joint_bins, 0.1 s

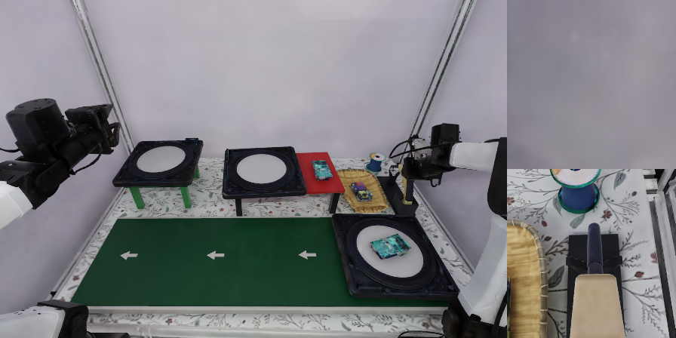R joints -14 107 75 -16 -8 -8, 489 -491 125, 68 -2 -73, -4 -100 -1, 21. L joints -9 57 56 -1 -6 -91, 359 354 404, 100 -7 -2, 2 0 100, 41. Camera -200 -4 667, 80 3 -60, 2 -100 -2

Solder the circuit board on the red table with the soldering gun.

128 129 126 132 128 128 0 128 128 128 128 128 128 119
